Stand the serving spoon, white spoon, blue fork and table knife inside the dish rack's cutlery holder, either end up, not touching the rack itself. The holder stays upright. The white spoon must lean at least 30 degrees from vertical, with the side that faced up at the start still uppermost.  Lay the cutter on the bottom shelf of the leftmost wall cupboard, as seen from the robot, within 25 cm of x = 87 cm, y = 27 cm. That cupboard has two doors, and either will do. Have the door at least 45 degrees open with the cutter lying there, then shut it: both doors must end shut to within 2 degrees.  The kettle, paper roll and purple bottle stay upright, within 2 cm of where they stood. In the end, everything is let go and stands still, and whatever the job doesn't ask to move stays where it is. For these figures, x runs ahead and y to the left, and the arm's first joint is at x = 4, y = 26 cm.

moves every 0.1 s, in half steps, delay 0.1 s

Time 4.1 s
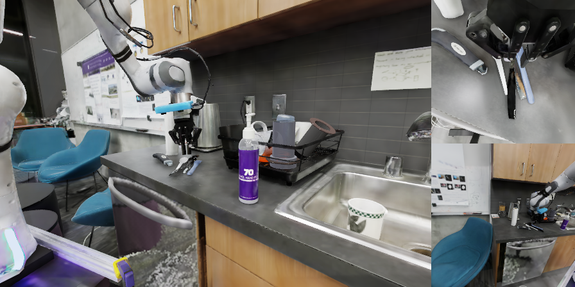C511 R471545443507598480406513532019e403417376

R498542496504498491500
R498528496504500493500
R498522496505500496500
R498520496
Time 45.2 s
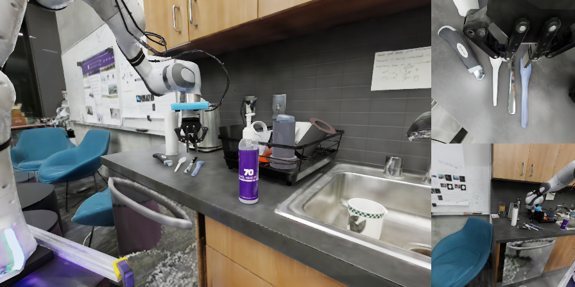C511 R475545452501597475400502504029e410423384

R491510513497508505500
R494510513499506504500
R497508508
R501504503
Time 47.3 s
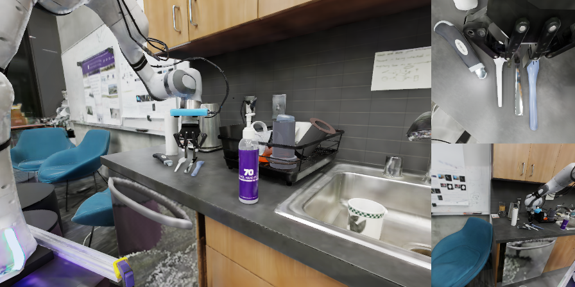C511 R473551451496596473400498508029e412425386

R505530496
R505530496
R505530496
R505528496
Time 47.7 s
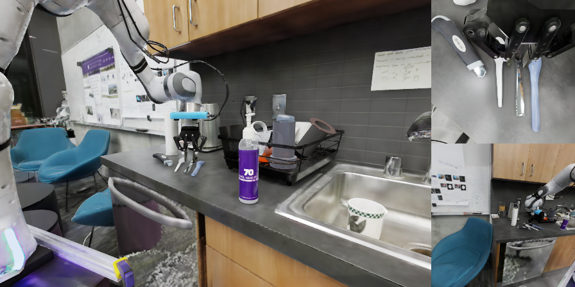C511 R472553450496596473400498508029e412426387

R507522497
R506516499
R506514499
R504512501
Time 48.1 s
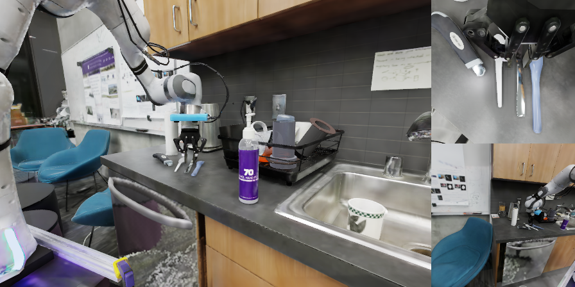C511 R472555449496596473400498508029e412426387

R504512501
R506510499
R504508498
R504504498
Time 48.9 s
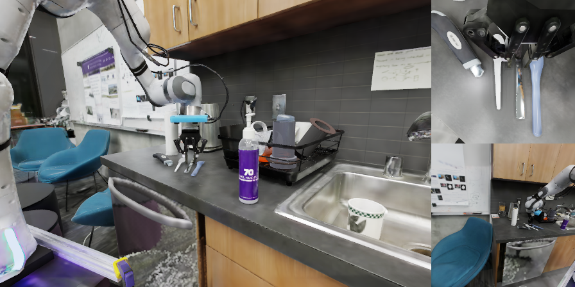C511 R473556450497597475400499508029e412426387

R499504497
R499504497
R499504497
R499504497
R499504497
R499504497498498499470
R499504497498498499470
R498504496498498499473
R494504498497498501483
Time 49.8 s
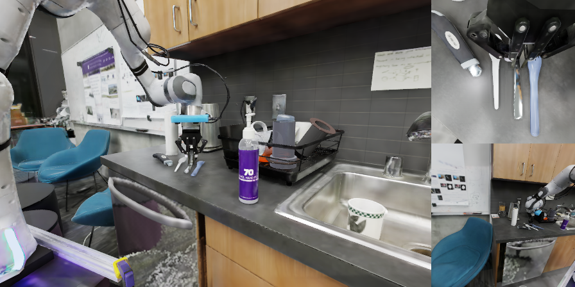C511 R474556450498597475400500508014e412426387

R493498500497498501488
R493498500497498501488
R494498498497498501488
R494498498
R494498498
R494498498
R494498498
R497452501501502496490
R499404502504506493490
R510372507513514484490
R519350508523522477490
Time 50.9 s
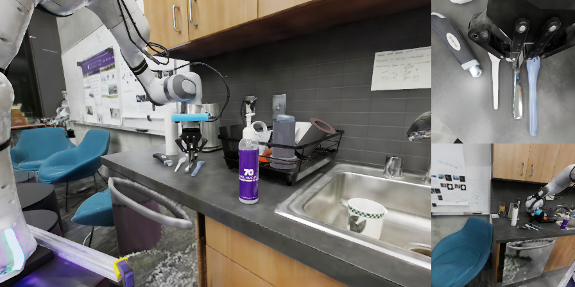C511 R475553451499597477400501507011e411425385

R521352504529530471490
R521366502532532466490
R519380501532534466490
R518388502534534467490
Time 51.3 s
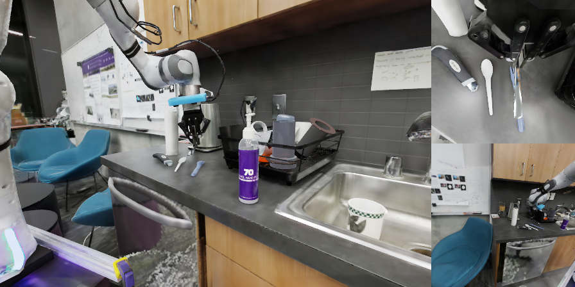C511 R480535453510599490403512520011e406418376

R518390505535534466490
R520388506535534466490
R521388504537534467490
R521388504537534467490
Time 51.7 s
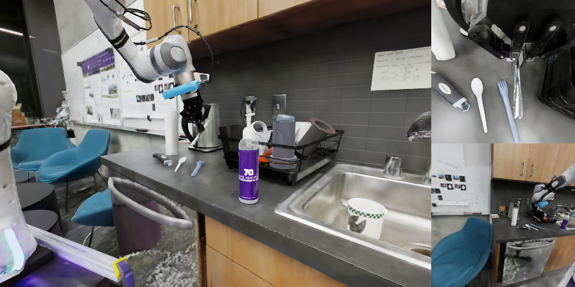C511 R485522456527596504410523538011e401413366

R525392502537534467490
R529396500537534470490
R536400497537534470490
R544404496538534468490
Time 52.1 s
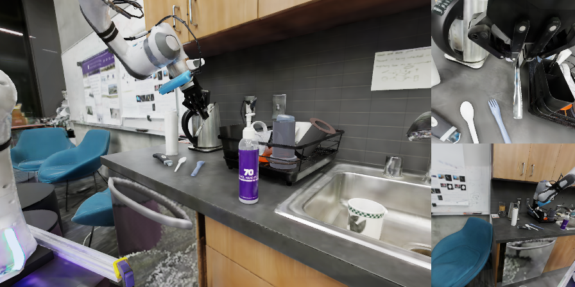C511 R490510457543589515421529555011e398411359

R552408491538534468490
R557412487538534468490
R560416485538534468490
R565416486539534466490
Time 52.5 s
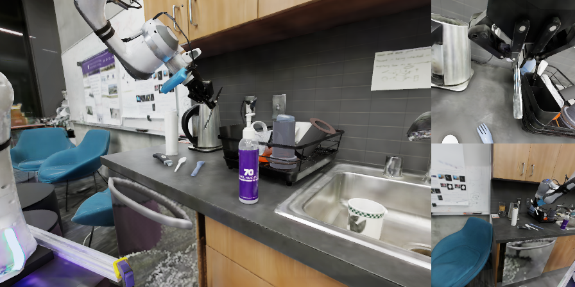C511 R498500457559577522436529571011e397410355

R567420487538532468490
R566424491534528470490
R563428496531526472490
R558434500526522476490
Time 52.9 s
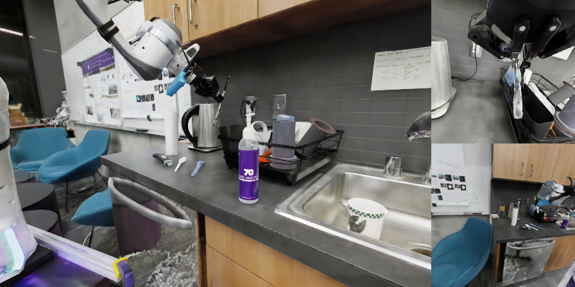C511 R506494454572565524450525583011e397410354

R551442503523518480490
R548448503519516482490
R547452505516514484490
R545454504513514484490
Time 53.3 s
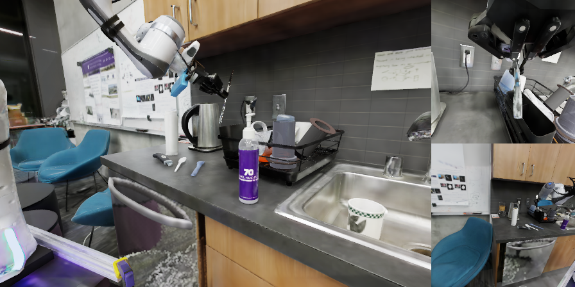C511 R510491453578558525457520588011e398410354

R544454506511514483490
R544454506511514483490
R542454506511512483490
R536456507510510485490
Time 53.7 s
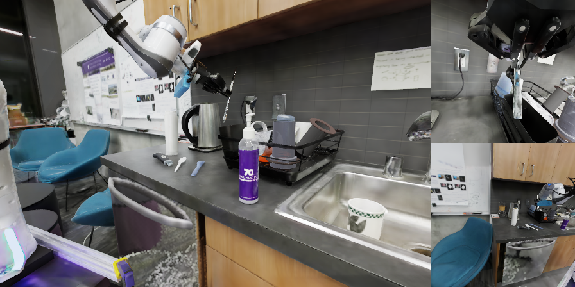C511 R513490452581554524461518590011e398410355

R532458507509508487490
R527458506508508488490
R526458508507506490490
R526458508505506489490
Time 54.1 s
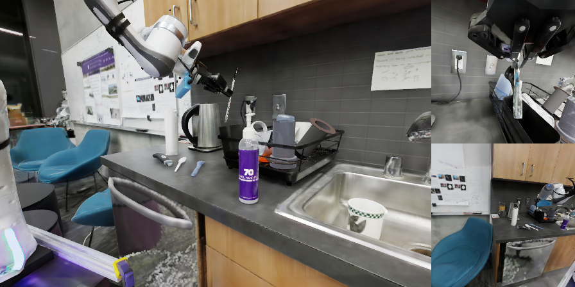C511 R514489452582553524462517591011e399410356

R524460507505506489490
R520466506504504491490
R513480506503502495490
R507492504
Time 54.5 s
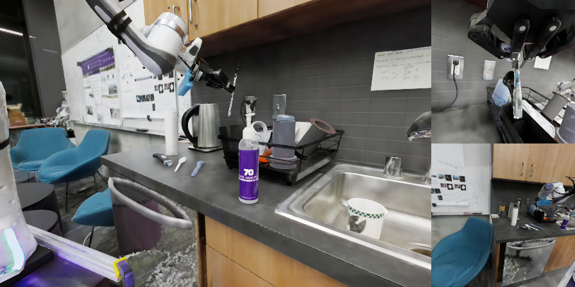C511 R517485452584549523465517592011e399410356

hold
hold
hold
hold
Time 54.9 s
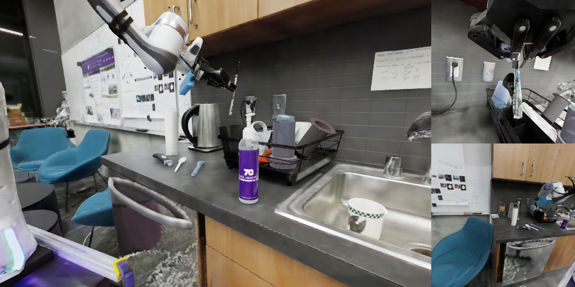C511 R517484453585548523465516592011e399410356

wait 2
R527504506
R555512515
R557512516
R562534520
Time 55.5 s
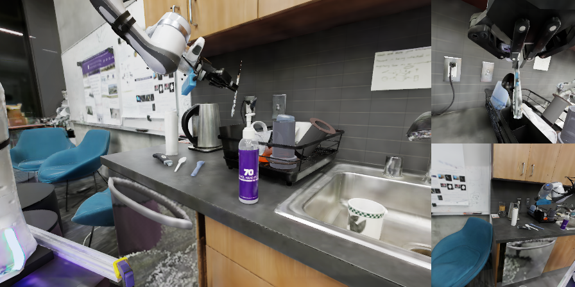C511 R521485453585548522467517593011e401411358

R562552520
R547572510
R533584501
R518584495
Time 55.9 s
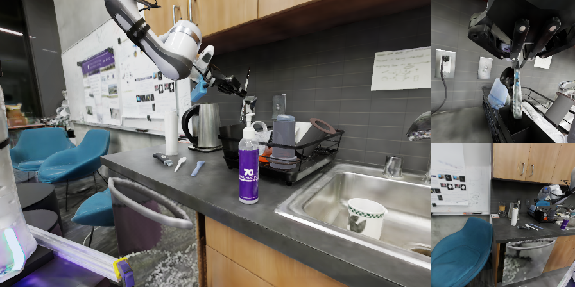C511 R528492454585547521467518593011e406414364

R509574494
R503560495
R502538497
R502530497
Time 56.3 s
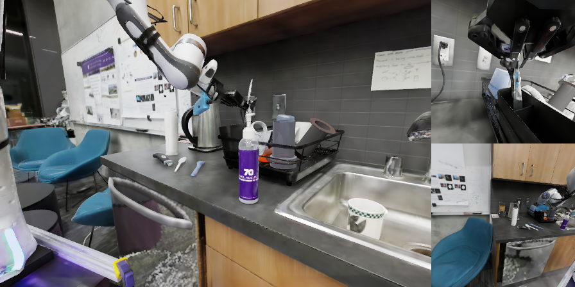C511 R530503453585547522466518593011e410416368

R502526497
R503524495
R502524494
R502524494
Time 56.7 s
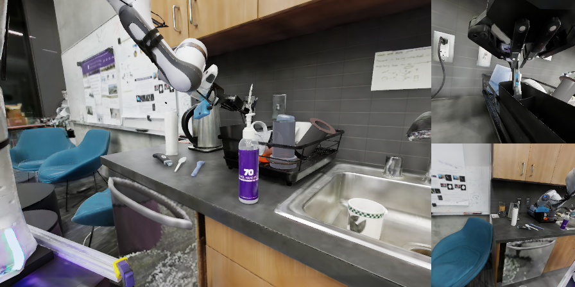C511 R530507452585547522466517593011e411417369

R502522494
R501522496
R501520496
R501514496
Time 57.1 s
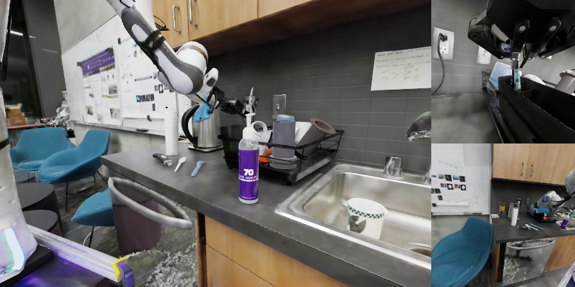C511 R530510451585548523466517592011e412418370

R501510496
R499504497
hold
hold
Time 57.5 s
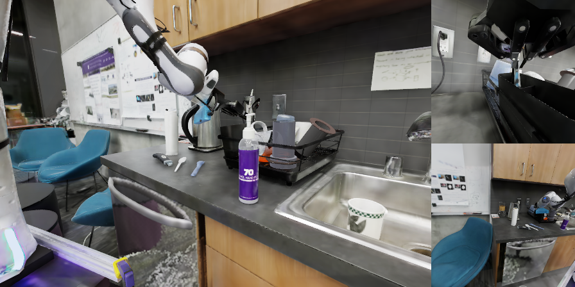C511 R530511451585548523466517592011e413418371

hold
R499502497499498502524
R499502497499498502524
R498502499499498502524
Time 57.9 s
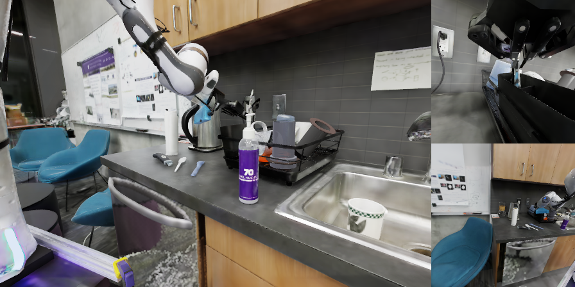C511 R530511451585548523466517592016e413418371

R497502501499498502515
R498502503499498502505
R498502503
hold
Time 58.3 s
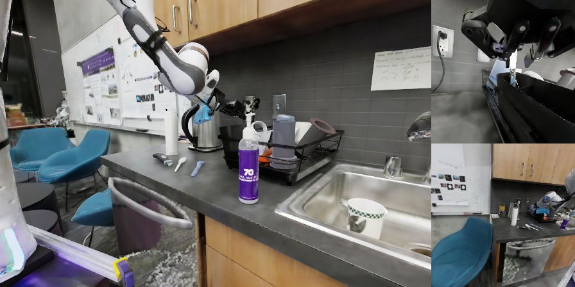C511 R530511451584548523465516592036e413418371

hold
hold
hold
hold
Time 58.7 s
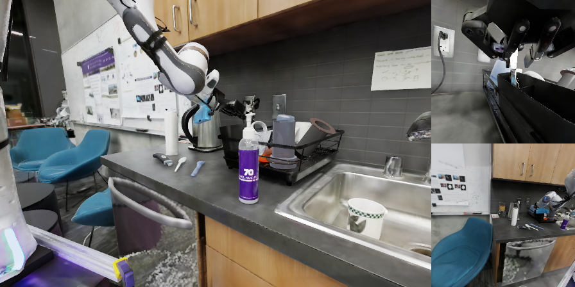C511 R530511451584549524465516592035e413418371

hold
R471474493
R441448484497498501500
R412432484491492511500
R388424480482486519500
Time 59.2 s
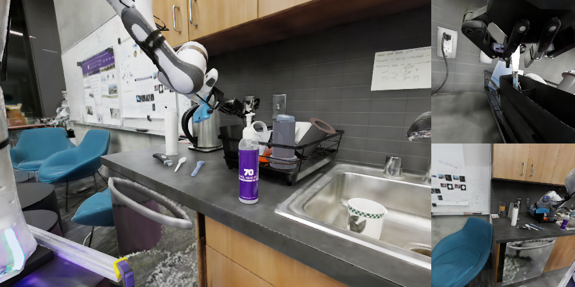C511 R528509452584549524463518591035e411417369

R385434478475480527500
R395450478472478527500
R417472476478482522500
R422490477476480525500
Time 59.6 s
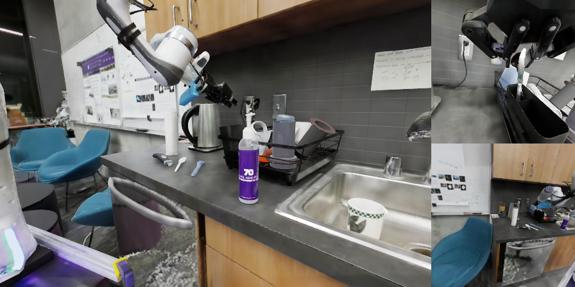C511 R516499454575560527452523585035e404412361

R420502480472478527500
R418514479467474531495
R415522477465472534495
R419542470462472535500
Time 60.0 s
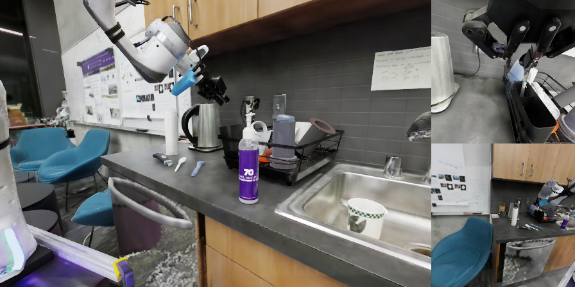C511 R508497455564572527439526575032e400411357

R424556463462472535500
R429572459462470535500
R434582458461470537500
R437586458463470538500
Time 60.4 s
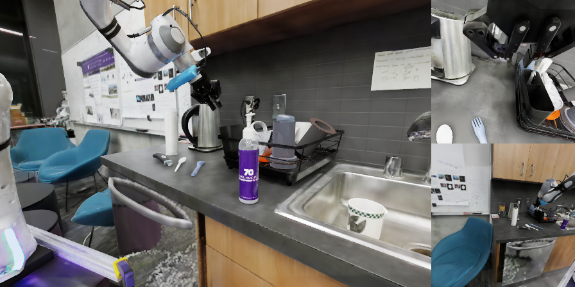C511 R500503453549584522425527560030e398410356

R441590463463470538500
R445592468463472538500
R448590473463472538500
R452586478463472538500
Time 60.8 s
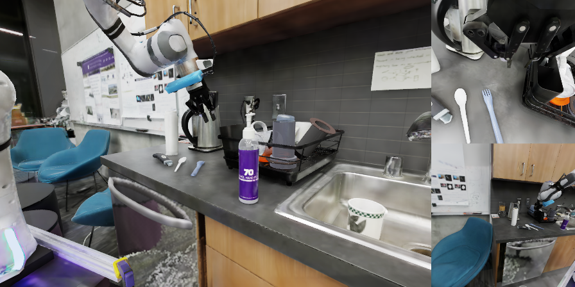C511 R494515448532594513413524543030e399411359

R453586481462470539500
R463562487473480530500
R463556490476482529500
R462552489477484528500
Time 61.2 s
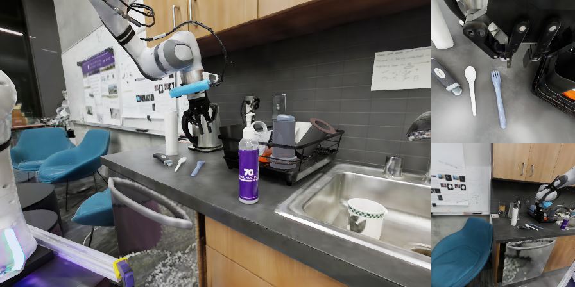C511 R490526446518598501405517527030e403413366

R460548488477484528500
R465536491483488522500
R466532494484490520500
R464528493486492522500
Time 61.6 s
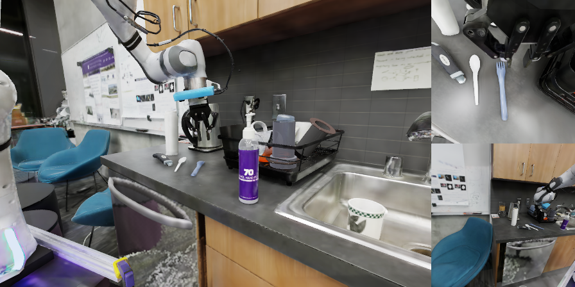C511 R488532444511599493402512518030e405416371

R464526493487494520500
R464524493487494520500
R467524492489494519500
R467522492489494519500
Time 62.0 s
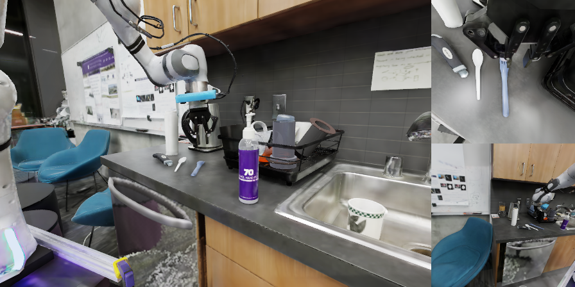C511 R486535444507599488401508513030e407417374

R467522492489496519500
R468518493491498518500
R470512494493500514500
R472508496496500514500
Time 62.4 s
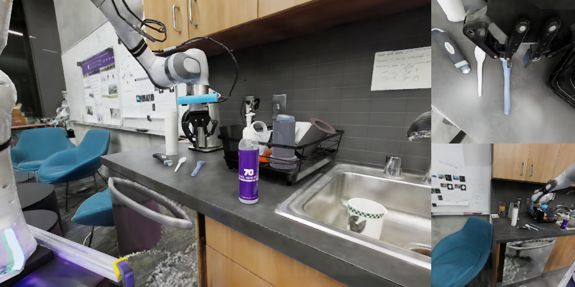C511 R485538443504599484401505509030e408419377

R473504494497502512500
R473502494497502512500
R471500493497504512500
R477500494498502511500
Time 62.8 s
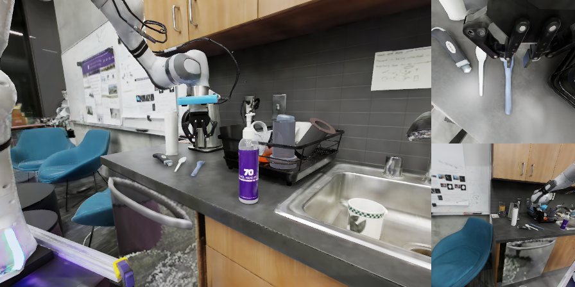C511 R484539443502599483400503509030e408419377

R486500496498502506500
R493500496
hold
hold
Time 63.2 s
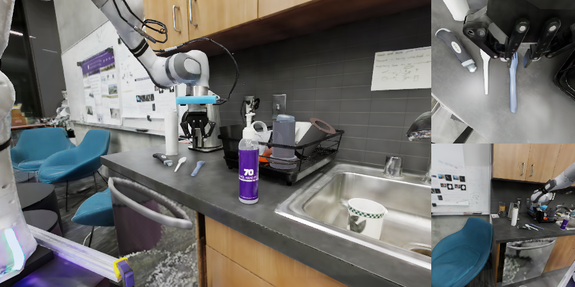C511 R482539443498598482400500510030e409419377

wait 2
R499528497
R500550493
R501564491500502500500
R501570491
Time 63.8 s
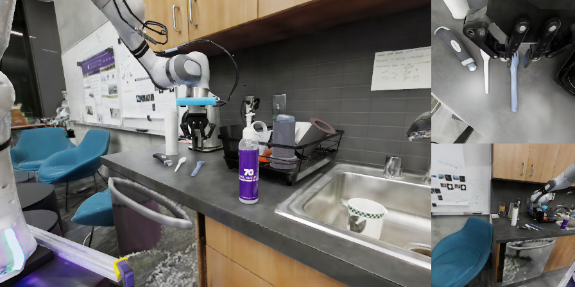C511 R482541442497598482401499510030e409420378

R503564492
R502554494
R501542496
R501534496
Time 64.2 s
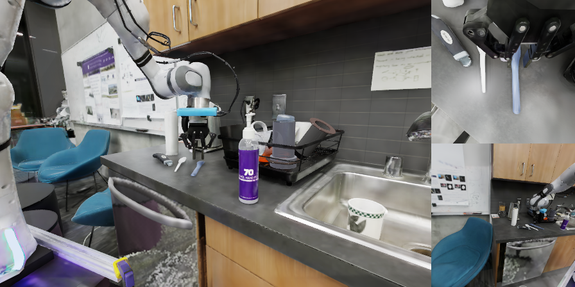C511 R482550441496598481401499511030e411422381

R499528497
R499526497
R499526497
R501528496
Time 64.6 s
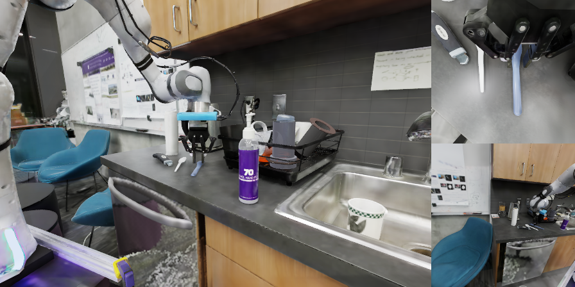C511 R482553440497598481401499511030e412423382

R501524496
R499518497
R501514498
R500510500
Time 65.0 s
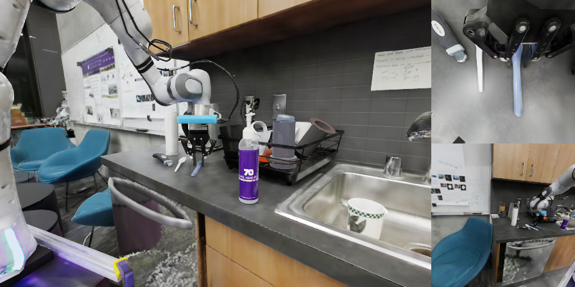C511 R482555440496598481401499511030e413424383

R500508500
R500508500
R498506499
R498504499
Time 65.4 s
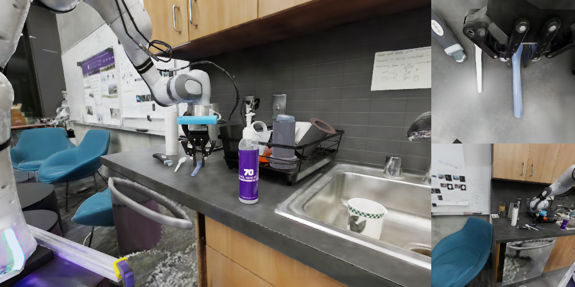C511 R482556440497598482401499511030e413424383

hold
hold
R498502496
R498502496
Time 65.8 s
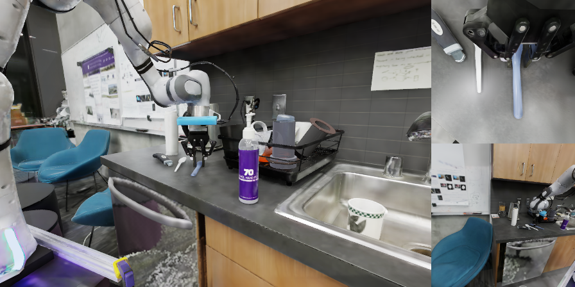C511 R482556440498598482401500511030e413424383

R498500496
R498500496
R498500496
R498500496
R498500496
R498500496500502500469
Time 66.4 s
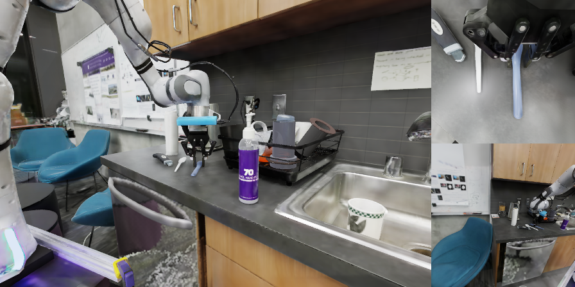C511 R482556440498598483401500511030e412424383

R498500496500502500469
R499502497500502500473
R500496500500502500482
R500496500500502500482
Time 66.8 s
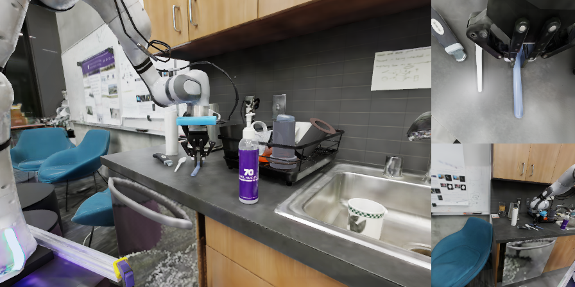C511 R482556440498599483401500511017e412423382

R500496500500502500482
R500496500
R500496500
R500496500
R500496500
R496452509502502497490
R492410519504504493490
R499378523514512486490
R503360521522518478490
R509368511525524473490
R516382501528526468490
